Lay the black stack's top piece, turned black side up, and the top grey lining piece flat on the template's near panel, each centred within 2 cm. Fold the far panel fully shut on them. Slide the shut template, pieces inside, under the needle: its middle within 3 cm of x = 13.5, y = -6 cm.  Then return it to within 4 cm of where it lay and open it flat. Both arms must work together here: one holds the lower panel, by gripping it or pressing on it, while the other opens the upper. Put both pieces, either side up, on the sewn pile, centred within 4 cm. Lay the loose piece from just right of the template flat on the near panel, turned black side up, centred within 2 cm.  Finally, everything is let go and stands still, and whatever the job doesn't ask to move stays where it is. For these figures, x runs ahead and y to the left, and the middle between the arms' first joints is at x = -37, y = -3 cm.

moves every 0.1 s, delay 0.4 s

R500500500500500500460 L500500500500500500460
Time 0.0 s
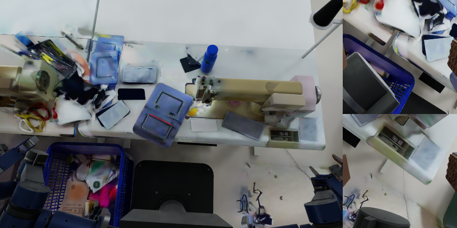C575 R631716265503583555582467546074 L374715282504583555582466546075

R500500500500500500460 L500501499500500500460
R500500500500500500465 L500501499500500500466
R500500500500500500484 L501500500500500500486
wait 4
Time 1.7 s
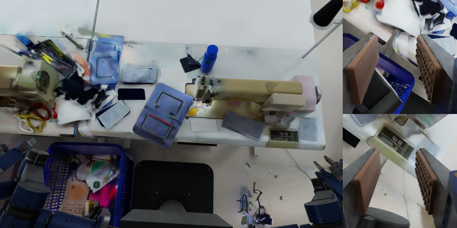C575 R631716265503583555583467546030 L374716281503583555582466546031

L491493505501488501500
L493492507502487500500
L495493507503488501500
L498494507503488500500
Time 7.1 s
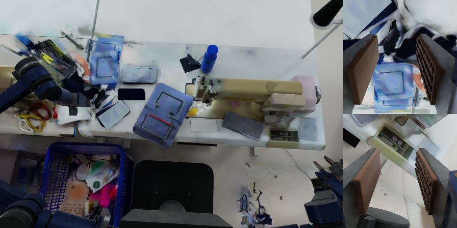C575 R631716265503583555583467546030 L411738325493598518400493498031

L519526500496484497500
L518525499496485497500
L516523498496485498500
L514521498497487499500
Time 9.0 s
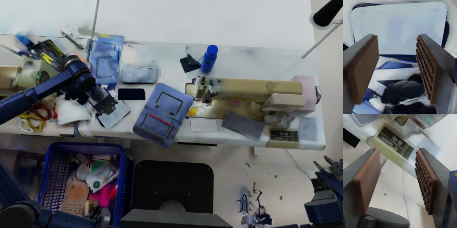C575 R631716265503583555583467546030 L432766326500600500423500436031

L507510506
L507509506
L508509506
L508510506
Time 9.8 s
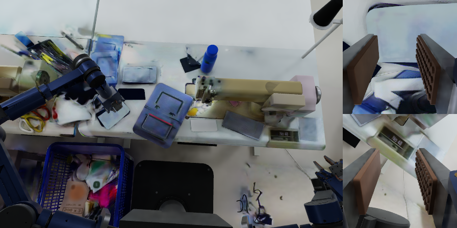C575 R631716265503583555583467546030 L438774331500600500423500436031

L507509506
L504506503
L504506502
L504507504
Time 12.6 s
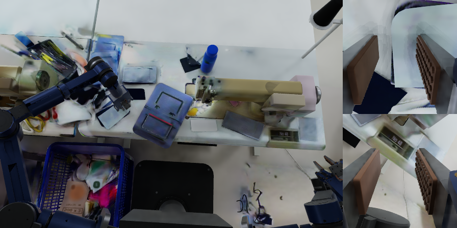C575 R631716265503583555583467546030 L445789337500600500423500436031

hold
hold
hold
hold
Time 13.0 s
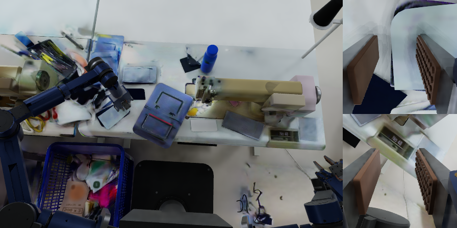C575 R631716265503583555583467546030 L445790337500600500423500436031

L500500500500500500495
L500500500500500500495
L500500500500500500492
L500500500500500500492
L500500500500500500492
L500500500500500500492
L500500500500500500492
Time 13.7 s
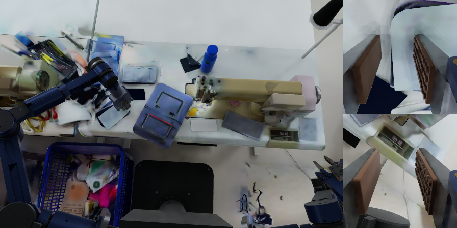C575 R631716265503583555583467546030 L445790337500600500423500436026

L500500500500500500493
L500500500500500500495
L500500500500500500495
L500500500500500500495
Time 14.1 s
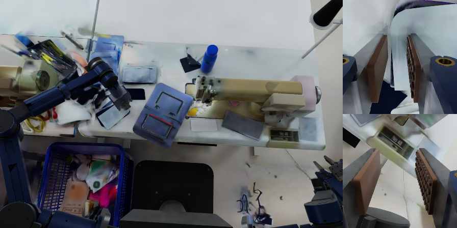C575 R631716265503583555583467546030 L445790337500600500423500436014

L500500500500500500495
L500500500500500500506
hold
hold
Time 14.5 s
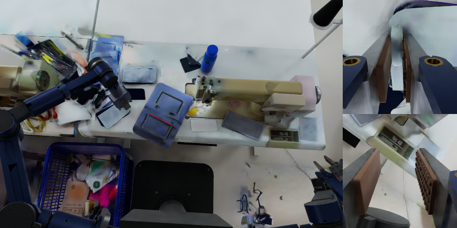C575 R631716265503583555583467546030 L445790337500600500423500436008

hold
hold
L500495500
L500489500
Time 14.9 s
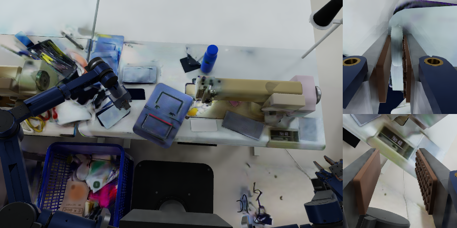C575 R631716265503583555583467546030 L445790337500600500423500436008

L501487500
L500486500
L500486500
L500487500
L499486499500501500500
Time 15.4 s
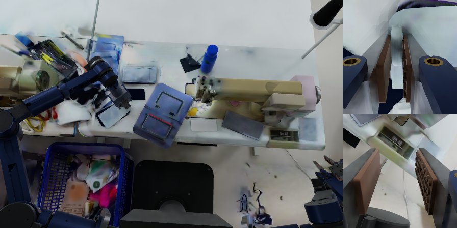C575 R631716265503583555583467546030 L445788338500600501423501437008

L499486499500502499500
L499490500
L498491498499502499500
L498488496499504498500
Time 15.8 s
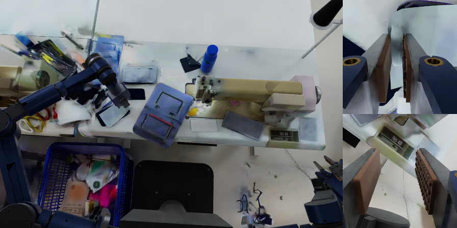C575 R631716265503583555583467546030 L445782338500600501422501437008

L498486496500503497500
L498491498
L498492498499502499500
L498489496499504498500
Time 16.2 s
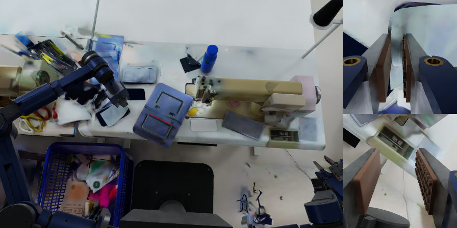C575 R631716265503583555583467546030 L444777337502600500420502440008

L497487495500504498500
L497491497
L498491497499502498500
L498489495499504497500
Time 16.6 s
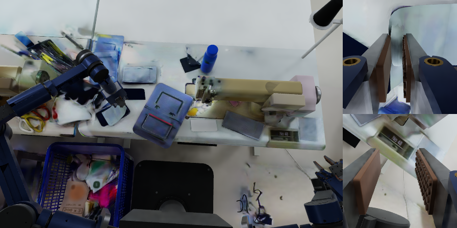C575 R631716265503583555583467546030 L444773335505600499418503443008

L496487495499504497500
L497492497
L498492497500502499500
L497489495500504498500
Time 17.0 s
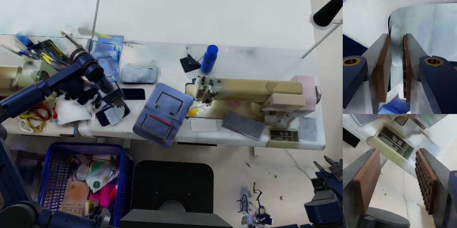C575 R631716265503583555583467546030 L443769333508600498415505447008

L496487494499504497500
L497491495499503498500
L497491495500503498500
L496489494500504497500
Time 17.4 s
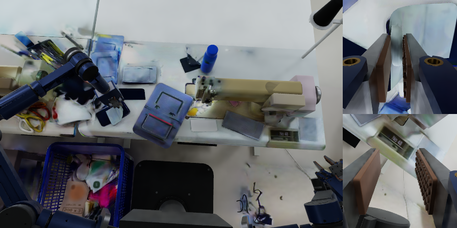C575 R631716265503583555583467546030 L442765332510599497413507451008

L495488494499505497500
L497491495499503498500
L497491495499503498500
L496490493499504497500
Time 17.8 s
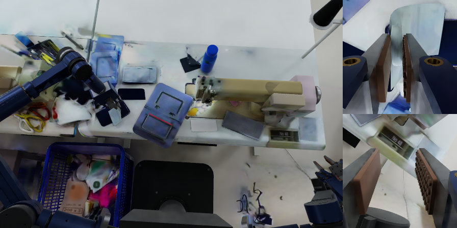C575 R631716265503583555583467546030 L440760329514599495411510456008

L496489493499504497500
L496491495500504498500
L497491495500504497500
L496489493499504497500
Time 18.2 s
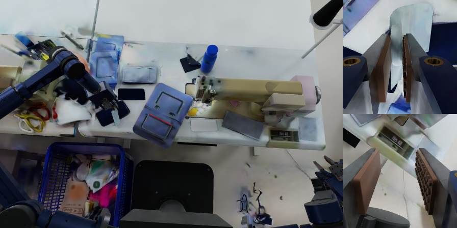C575 R631716265503583555583467546030 L439756326517598492408513462008

L497491495499503498500
L499496499
hold
hold
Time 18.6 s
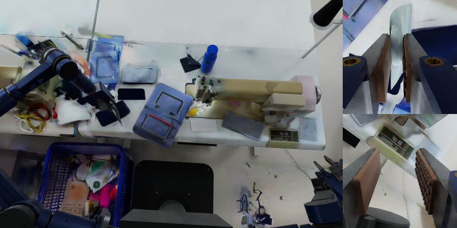C575 R631716265503583555583467546030 L437752324521597490407517468008

hold
hold
L509501498500502498500
L532503495501510494500
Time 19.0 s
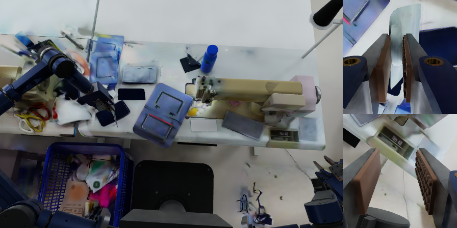C575 R631716265503583555583467546030 L437751323522597490406517470008

L561506489502518488500
L585508480502524483500
L597507471503527481500
L601504463503527480500
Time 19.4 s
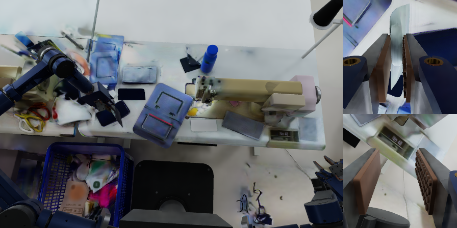C575 R631716265503583555583467546030 L440750322523597489406520473008

L596502458503525480500
L583500459503520481500
L563498465502514485500
L537499477501508492500
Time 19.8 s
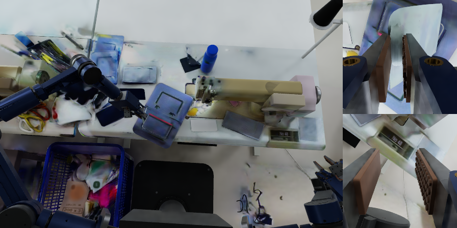C575 R631716265503583555583467546030 L476753313542589481411544509008

L514500491500503497500
L503500498
hold
hold
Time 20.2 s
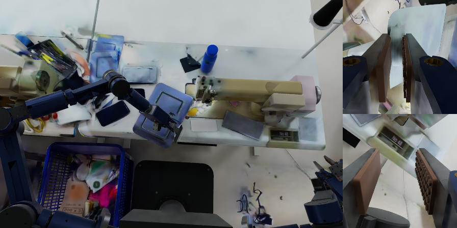C575 R631716265503583555583467546030 L507752298556578472430563533008

hold
hold
L496503502
L492506505
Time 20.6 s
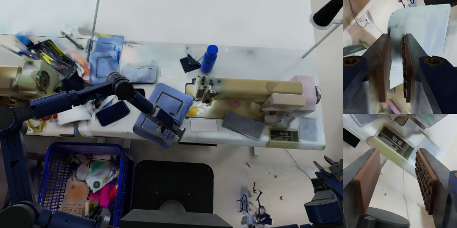C575 R631716265503583555583467546030 L510752297557577471431564534008

L489508506
L489508505
L490508505
L490508505
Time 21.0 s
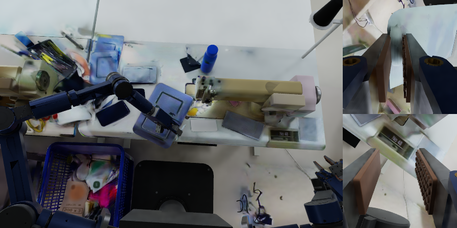C575 R631716265503583555583467546030 L509753298557577471432564534008

L490508505
L489508506
L490508505
L490508505
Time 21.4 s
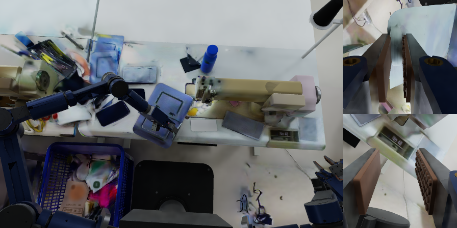C575 R631716265503583555583467546030 L505756300558576471432564534008

L490508505
L490508505
L490508505
L490509505
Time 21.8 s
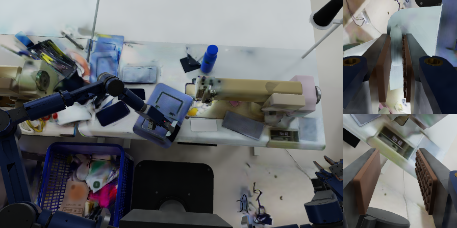C575 R631716265503583555583467546030 L500760302558576471432564534008

L490509505
L490508505
L490508505
L490509505
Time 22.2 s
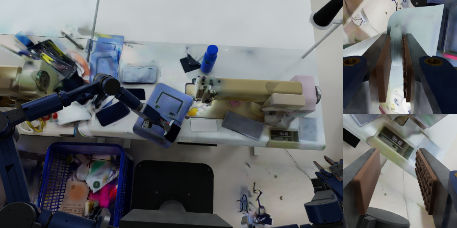C575 R631716265503583555583467546030 L496763304558576471432564534008

L490509505
L490509505
L490508505
L490508505
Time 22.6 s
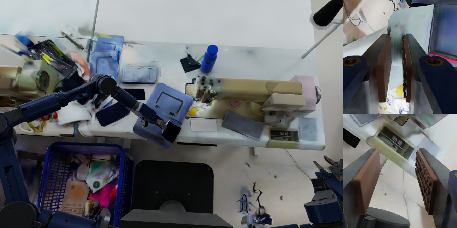C575 R631716265503583555583467546030 L492767307558576471432564534008

L490509505
L490509505
L491508504
L491508504
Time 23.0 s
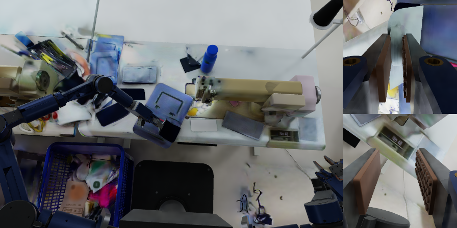C575 R631716265503583555583467546030 L488770309558577471432564534008

L490509505
L490509505
L490508505
L490508505
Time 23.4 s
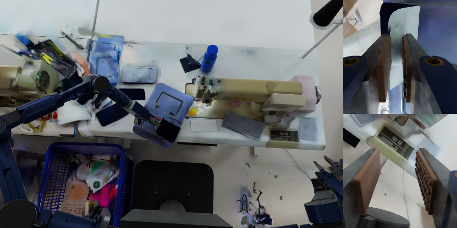C575 R631716265503583555583467546030 L484774311558577471432564534008

L490509505
L490509505
L490509505
L490508505
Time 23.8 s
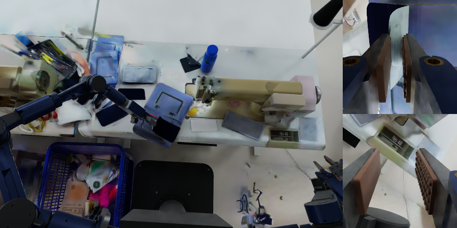C575 R631716265503583555583467546030 L480777313558577471432564534008

L490508505
L491509505
L491509505
L490508504
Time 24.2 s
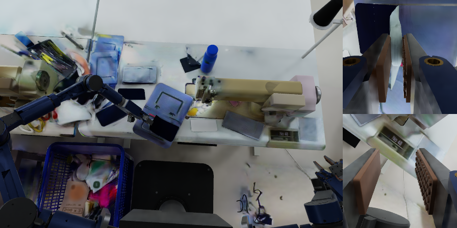C575 R631716265503583555583467546030 L476781315558577471432564534008

L490508504
L491508505
L495505503500500500515
L499501501500500500515
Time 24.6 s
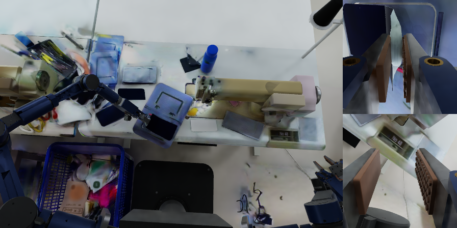C575 R631716265503583555583467546030 L471784317558577472431564534008

L500500500500500500511
hold
hold
hold
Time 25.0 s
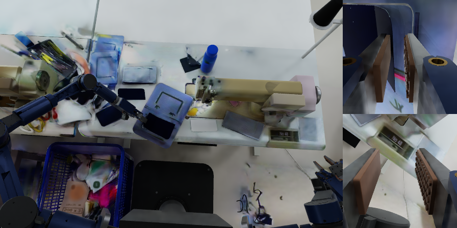C575 R631716265503583555583467546030 L468787319558577472431564534015

hold
hold
hold
L496498502
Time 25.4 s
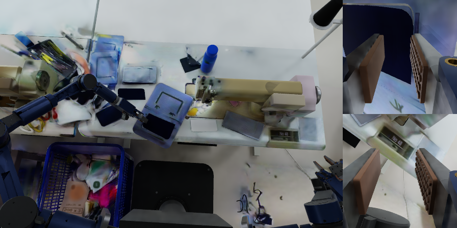C575 R631716265503583555583467546030 L468787319558577472431564534021

L492497504
L491495504
L492493504
L494491504
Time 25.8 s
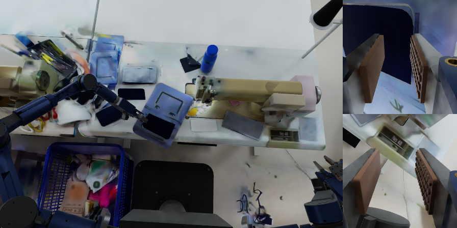C575 R631716265503583555583467546030 L468787319558577471431564534021

L496490503
L496489502501500500506
L496489502500500500506
L496489503500500500507
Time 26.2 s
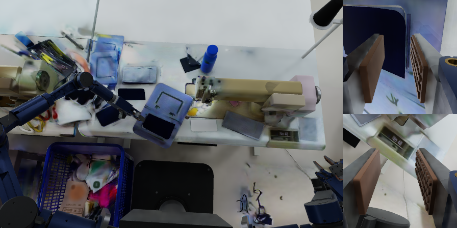C575 R631716265503583555583467546030 L465785320557577471431564534021

L496489503
L496489502
L497490502
L498495501
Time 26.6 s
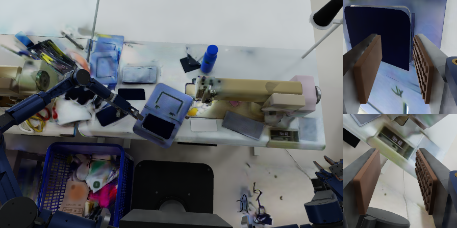C575 R631716265503583555583467546030 L463780321557577471431564534027

L499498501
hold
hold
hold
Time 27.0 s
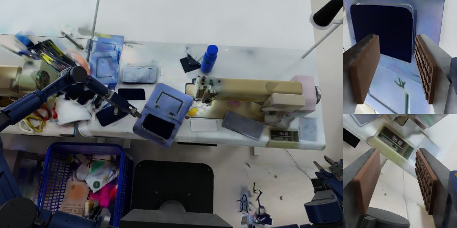C575 R631716265503583555583467546030 L462776322557577472431564535029

hold
L500500500
L501500501498497501500
L502501503495494502500
L502501505494492502500
L503500507492489503500
L503500507490487504500
L504501508489485504500
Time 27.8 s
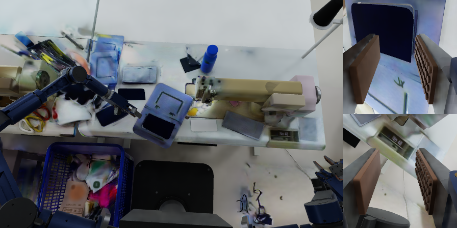C575 R631716265503583555583467546030 L462776322558577472430564531029

L504501510487483504500
L504501511486482504500
L505501511485481504500
L505501511484480505500
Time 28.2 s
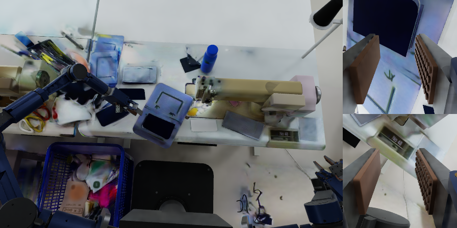C575 R631716265503583555583467546030 L463776325559576472423563508029

L505501512483479505500
L505500512483479505500
L505501512482479505500
L506501513482479505500
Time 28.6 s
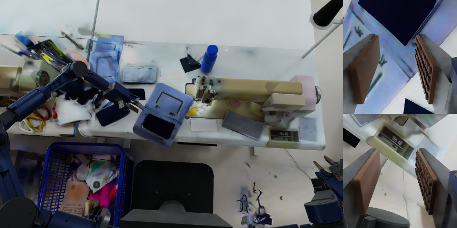C575 R631716265503583555583467546030 L465776330562574473422556472029

L506500512482479505500
L505500512483480504500
L504501512483480504500
L504501511483481504500
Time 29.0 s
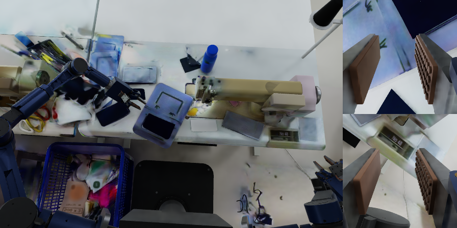C575 R631716265503583555583467546030 L467776336565571474434537435029

L504500510484483503500
L505500509486485503500
L504500508487486503500
L503500507488487502500
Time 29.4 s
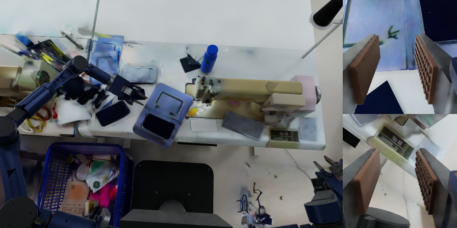C575 R631716265503583555583467546030 L469776341569569477457513411029

L502500506490489502500
L502500505492492502500
L502500504494495501500
L501500502497497500500
